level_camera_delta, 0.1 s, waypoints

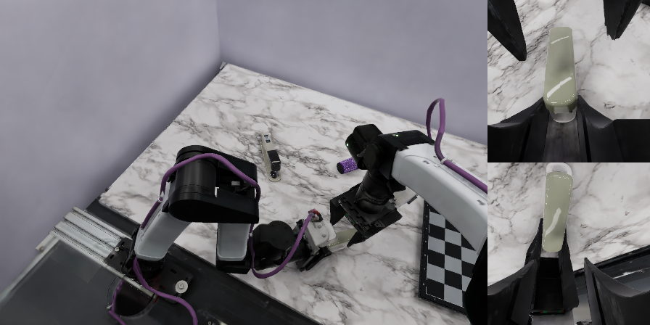R 216 628 299, 1 100 -3, 49 -3 -87, 52. L 189 707 298, 92 23 30, 30 3 -95, 29. Camera 726, 0 79 61, 100 1 0

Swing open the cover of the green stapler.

R500513502501501500501 L502499495498478499471
